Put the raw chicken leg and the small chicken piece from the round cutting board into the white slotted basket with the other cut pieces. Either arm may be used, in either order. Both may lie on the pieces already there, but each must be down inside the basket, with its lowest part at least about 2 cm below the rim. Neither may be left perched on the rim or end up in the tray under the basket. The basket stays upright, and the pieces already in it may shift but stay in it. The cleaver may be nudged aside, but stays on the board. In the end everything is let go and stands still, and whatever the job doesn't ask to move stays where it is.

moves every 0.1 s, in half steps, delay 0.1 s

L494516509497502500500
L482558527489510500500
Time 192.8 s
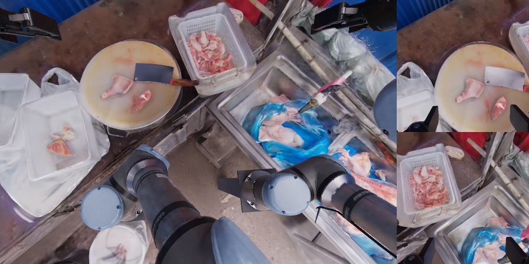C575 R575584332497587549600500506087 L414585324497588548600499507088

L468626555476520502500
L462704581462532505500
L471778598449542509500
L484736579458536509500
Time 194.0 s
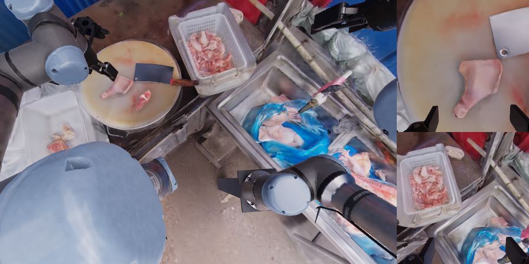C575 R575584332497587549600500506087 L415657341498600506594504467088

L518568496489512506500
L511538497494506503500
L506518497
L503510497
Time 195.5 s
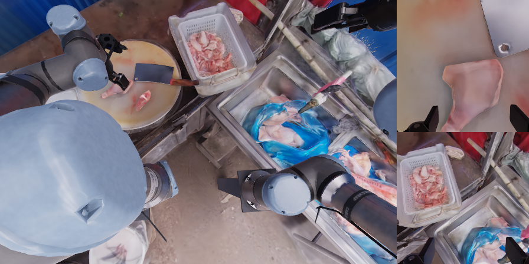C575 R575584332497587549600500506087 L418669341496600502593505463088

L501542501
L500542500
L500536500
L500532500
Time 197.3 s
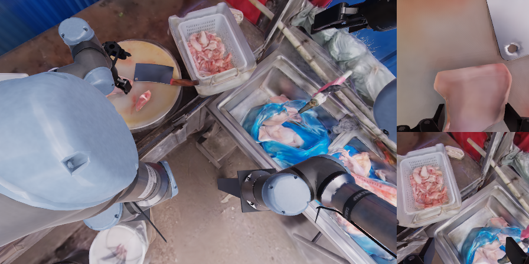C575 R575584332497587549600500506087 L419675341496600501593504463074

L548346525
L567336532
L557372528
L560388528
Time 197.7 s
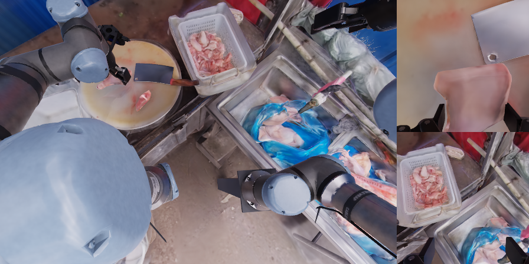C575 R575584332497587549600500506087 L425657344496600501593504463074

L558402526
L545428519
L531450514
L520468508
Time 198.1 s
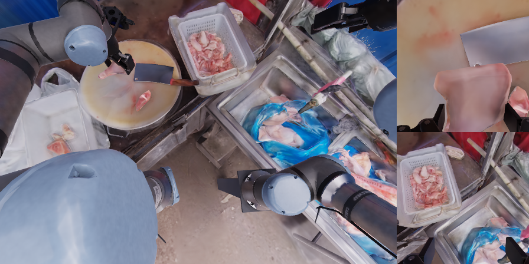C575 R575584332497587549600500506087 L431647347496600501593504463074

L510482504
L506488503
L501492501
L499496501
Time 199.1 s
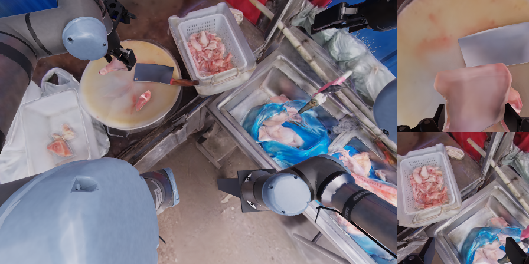C575 R575584332497587549600500506087 L432645348496600502593505463074

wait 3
L510502510500504500490
L534502542499514499490
L577506587499530499490
L633514639499546499490
L697532679497564497490
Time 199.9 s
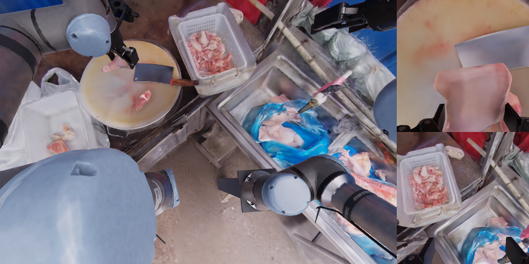C575 R575584332497587549600500506087 L437646354496600502590504457074

L671530649497554497490
L722550659497562497490
L671542612499546499490
L727564620497556497490
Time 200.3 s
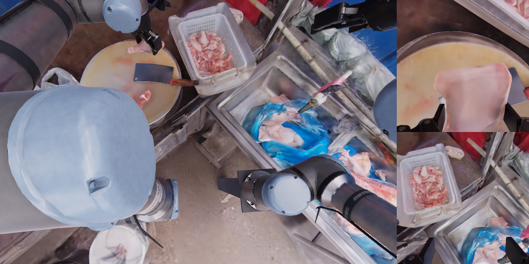C575 R575584332497587549600500506087 L460650374498600501577503436074

L679552586499544499490
L735574591497554497490
L683560565499542499490
L731580562499550499490
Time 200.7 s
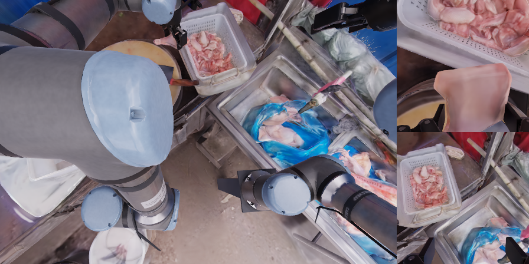C575 R575584332497587549600500506087 L484658385499600501562501421074

L754594547499554499490
L708578534499544499490
L704580521499542499490
L660564511499532499490
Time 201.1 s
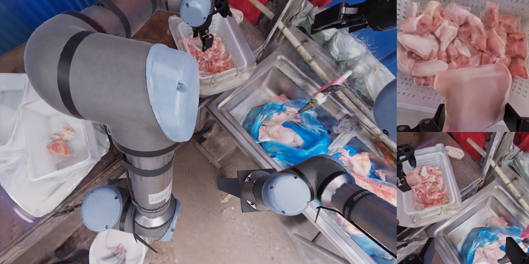C575 R575584332497587549600500506087 L511668391499600500545501411074

L613546505499522499490
L572528501500514497490
L540514500499508499490
L520506500
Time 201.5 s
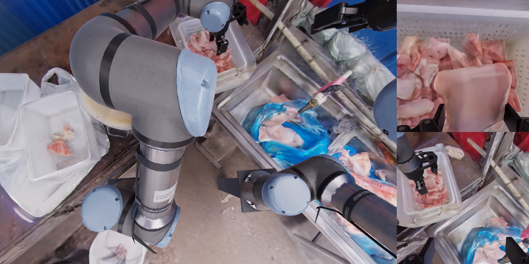C575 R575584332497587549600500506087 L524673391500600500537500407074

L510502501
L506500500
hold
hold
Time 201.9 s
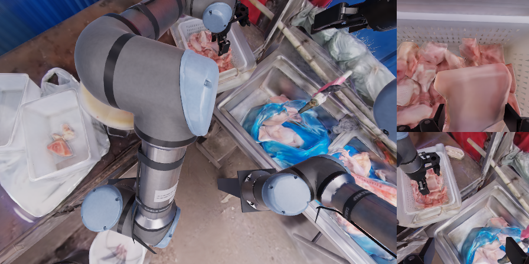C575 R575584332497587549600500506087 L525673391500600499536499407074

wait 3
L499510501
L499518501
L499528501
L499536499
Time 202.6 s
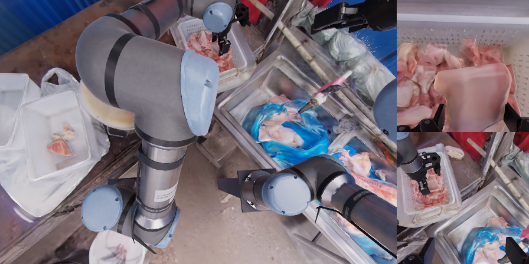C575 R575584332497587549600500506087 L525674391500600499536499407074

L499538499
L499540499
L499540499
L500540500
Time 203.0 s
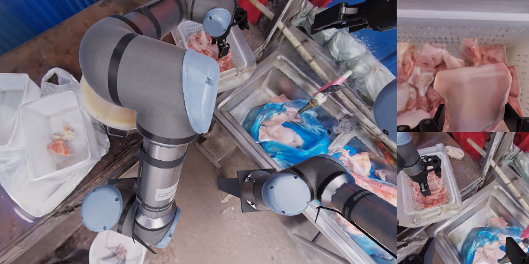C575 R575584332497587549600500506087 L525679391500600499536499407074

L500540500
L500540500
L499540499
L499540499
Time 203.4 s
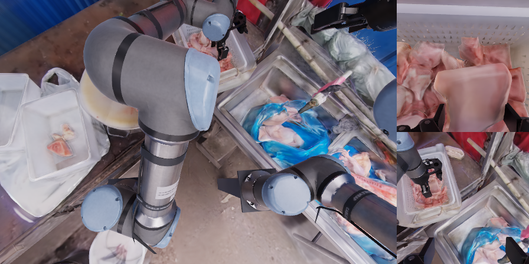C575 R575584332497587549600500506087 L525683391500600499536499407074

L499536499
L499530499
L499524499500498500515
L499518499500498500515
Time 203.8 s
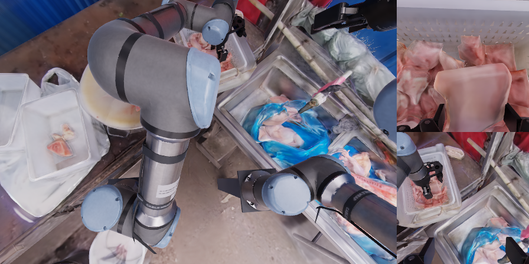C575 R575584332497587549600500506087 L525687391500600499536499407074

L499512499500498500515
L500508500500500500515
L500504500500500500512
L499504499
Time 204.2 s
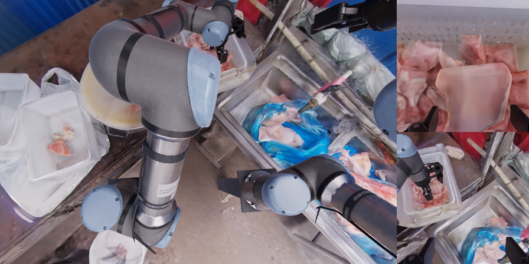C575 R575584332497587549600500506087 L525688391500600499536499407088

L499482499
L499460499
L499418499500500500490
L497380500503500500490
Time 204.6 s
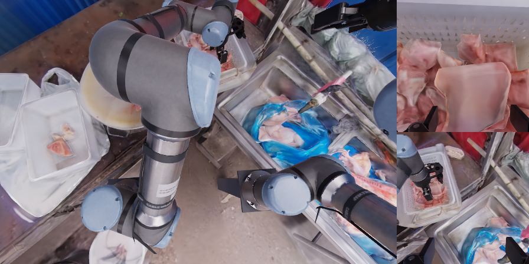C575 R575584332497587549600500506087 L525687391500600499536499407088

L487352493503500500471
L477338483503500500471
L457338469503500500481
L443342455500500500481
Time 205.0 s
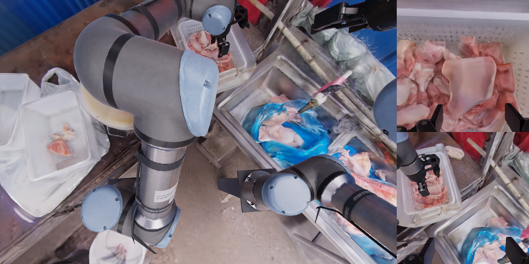C575 R575584332497587549600500506087 L523670390500600500536500407064

L435364450
L433388445
L449422458
L466450472
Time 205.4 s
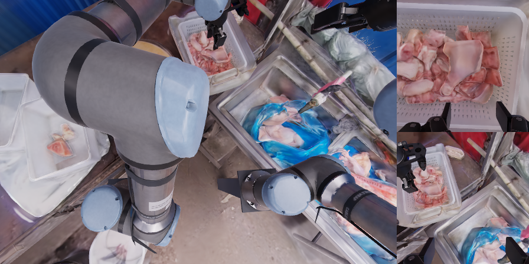C575 R575584332497587549600500506087 L516655384500600499536499407059

L480470483
L489482492
L496488496
L497492497
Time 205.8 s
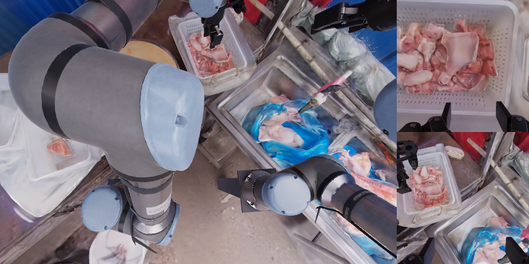C575 R575584332497587549600500506087 L514652382500600499536499407059

L499494499
L500496500
hold
hold
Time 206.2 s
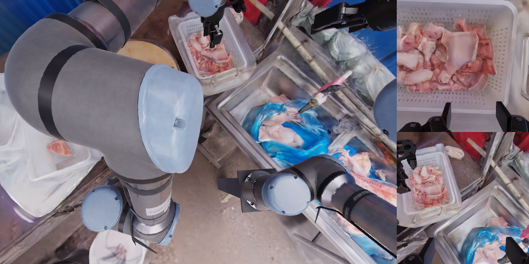C575 R575584332497587549600500506087 L513651382500600499536499407059

L487500499500498500500
L452496486500490500500
L399492468500480500500
L341490442500468500500
L293492408500456500500
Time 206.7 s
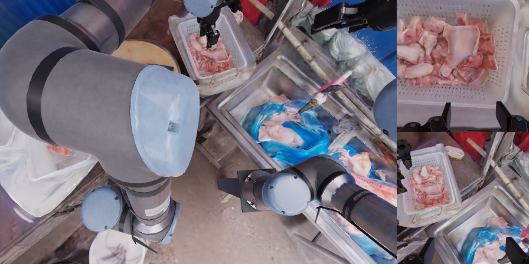C575 R575584332497587549600500506087 L506650379500600499541499409059

L257498373500446500500
L307502391500454500500
L302514364501450501500
L308528339501446501500
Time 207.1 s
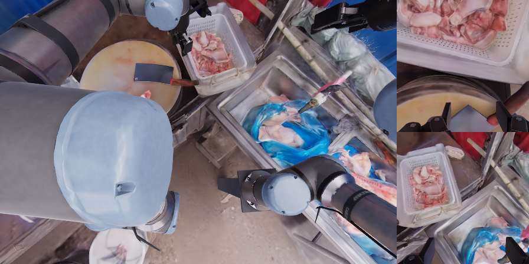C575 R575584332497587549600500506087 L479649366500600499559499419059

L350526367501458501500
L352538346500454500500
L364548336500454500500
L377556328500452500500
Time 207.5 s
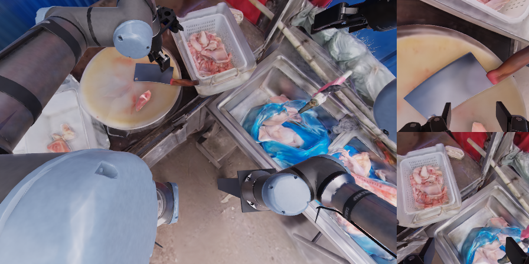C575 R575584332497587549600500506087 L462652351500600500572500430059

L395556338500456500500
L425548370500464500500
L454534413500476500500
L474522449500486500500
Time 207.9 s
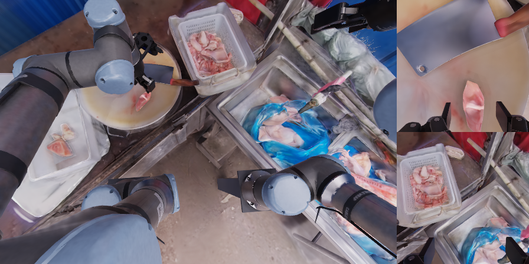C575 R575584332497587549600500506087 L449658332500600500583500444059

L488514475500492500500
L494508489
L497504494
hold
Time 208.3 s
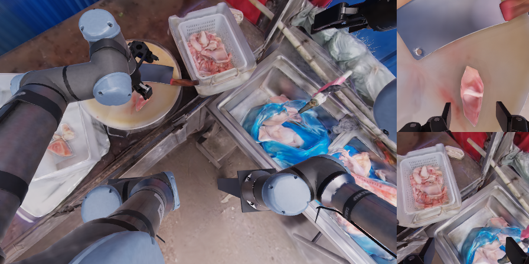C575 R575584332497587549600500506087 L446660327500600500586500448059

hold
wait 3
L503508503
L504516507
L504524507500498500500
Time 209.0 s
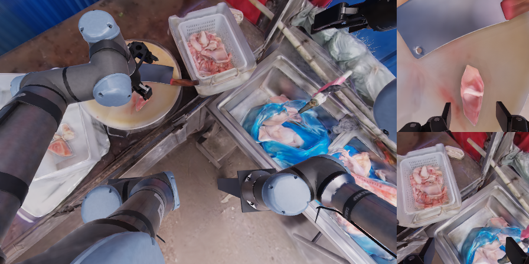C575 R575584332497587549600500506087 L446660327500600500586500449059

L507530507
L506532506
L504534504
L503536503
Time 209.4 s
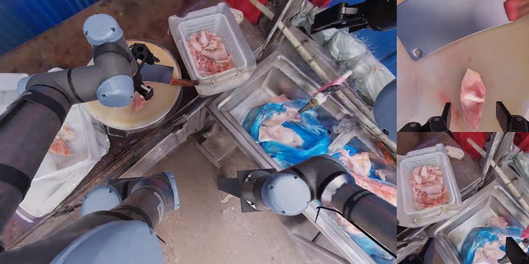C575 R575584332497587549600500506087 L447664328500600500586500449059

L501536501
L501536499
L501536499
L501532499
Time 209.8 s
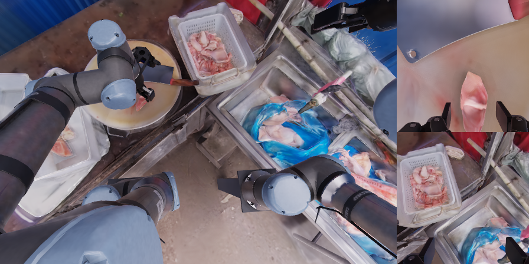C575 R575584332497587549600500506087 L447668328500600500586500450059

L501528499
L501522499500498500460
L500518500500498500460
L500512500500498500460
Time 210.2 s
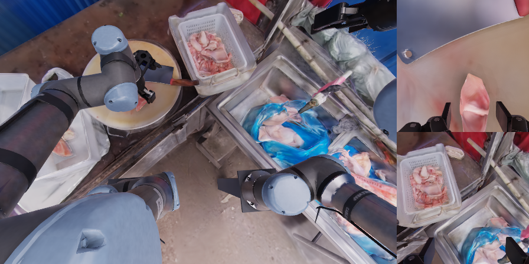C575 R575584332497587549600500506087 L447671328500600500587500450059

L500508500
L500504500500500500460
L501502499500500500467
L501502499500500500468
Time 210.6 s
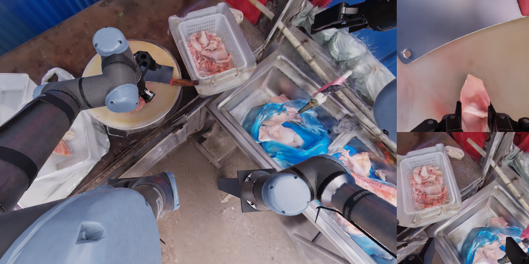C575 R575584332497587549600500506087 L447672328500600500587500450032

L501502499499500499469
L501502499499500499469
hold
L503476500
L503450503
L510408513
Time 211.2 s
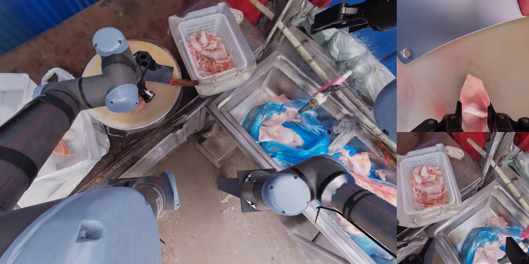C575 R575584332497587549600500506087 L447671328500600500587499450032

L517370525
L533350544
L547338558
L541374549
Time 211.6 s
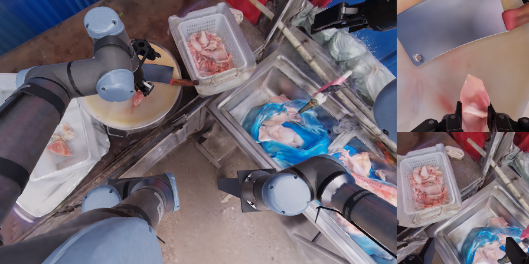C575 R575584332497587549600500506087 L449656332500600500587499450031

L543390551
L543404551
L533432538
L523454528
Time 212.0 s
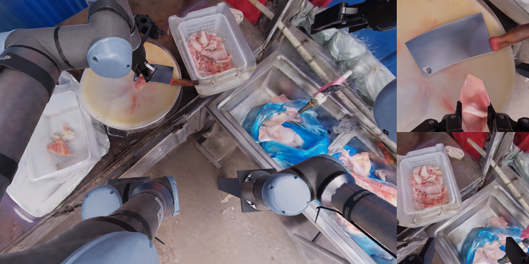C575 R575584332497587549600500506087 L454643338500600500587500450031

L513474515
L507486507
L504492504
L503496503
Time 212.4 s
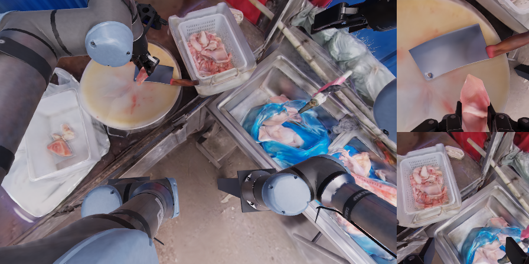C575 R575584332497587549600500506087 L456640340500600500587500450031

hold
hold
hold
hold
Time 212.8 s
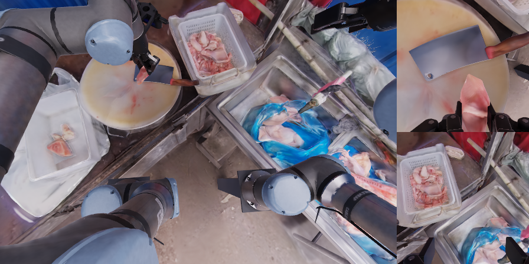C575 R575584332497587549600500506087 L456640340500600500587500450031

hold
L503500508
L510498535500504500490
L525496578500508500490
L542496628501514501490
L566506678501518501490
L594522718501522501490
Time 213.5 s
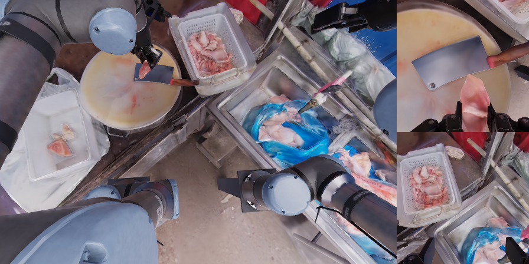C575 R575584332497587549600500506087 L460639351500600500585500447031

L622546747500526500490
L602544696500520500490
L625568701500522500490
L644594698500522500490
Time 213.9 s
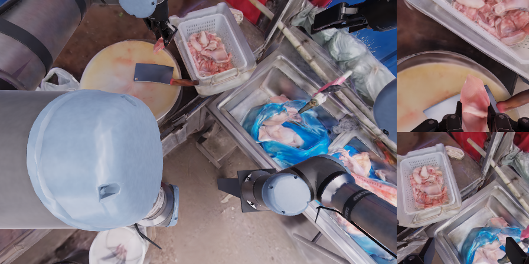C575 R575584332497587549600500506087 L472643377500600500579500439031

L619580656500518500490
L640604660500520500490
L653624653500522500490
L667644647500522500490
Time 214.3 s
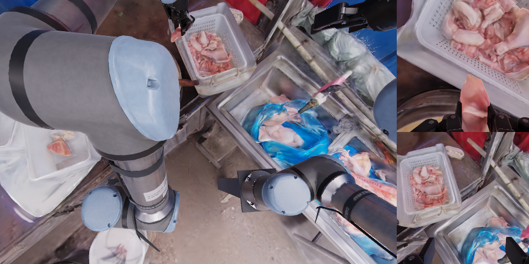C575 R575584332497587549600500506087 L488654398500600500574500433031

L634618609500518500490
L628618592500516500490
L611606570500514500490
L591586553500510500490
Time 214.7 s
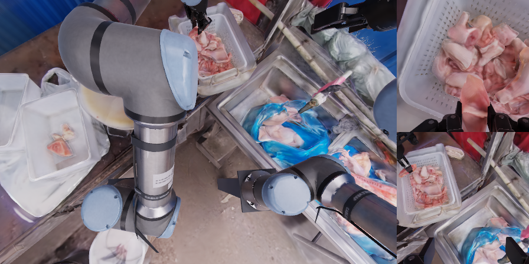C575 R575584332497587549600500506087 L505669412500600500568500427031

L564562535500508500490
L538538521
L520522511
L509510506
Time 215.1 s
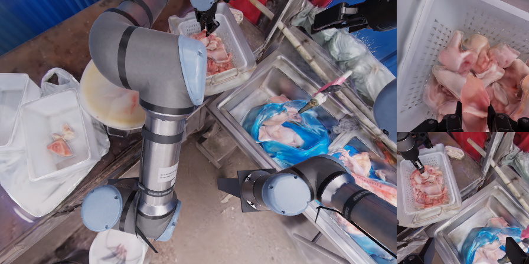C575 R575584332497587549600500506087 L513676416500600500566500425031

L504506501
hold
hold
hold
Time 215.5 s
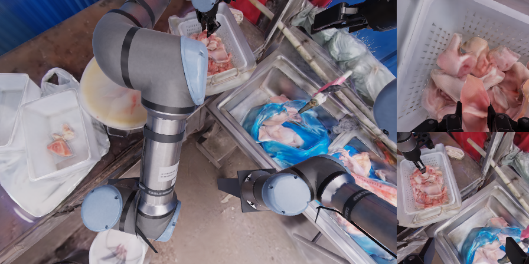C575 R575584332497587549600500506087 L514677416500600500566500425031

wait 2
L497506500
L497514500
L499522501
L499528501
L499534501
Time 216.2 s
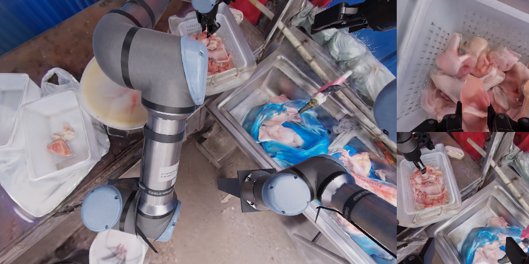C575 R575584332497587549600500506087 L513679416500600500566500425031

L500536500
L500536500
L500536500
L500532500
